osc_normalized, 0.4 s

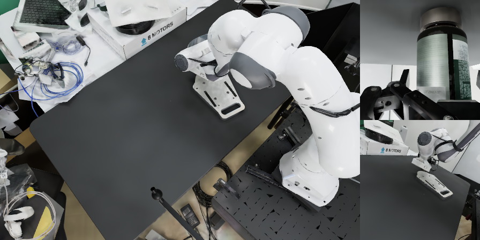R 625 -234 79, 14 -85 -51, 99 17 0, 84. Camera 118 527 1034, 32 -33 -89, -71 -70 0

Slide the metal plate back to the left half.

[-0.096, 0.068, 0.338, 0.269, 0.086, 0.296, -1.00]
